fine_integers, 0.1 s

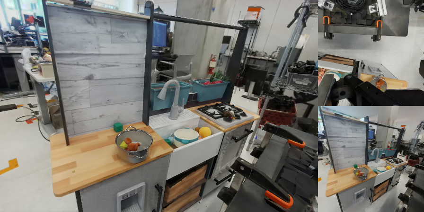R 394 65 574, -24 12 -96, -10 98 15, 88. Camera 294 455 395, 65 -65 -40, -67 -73 10
39380,6547,57416,1769,-28902,-1982,8840

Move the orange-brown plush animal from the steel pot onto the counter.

43191,7615,55199,2063,-29062,-2012,8840
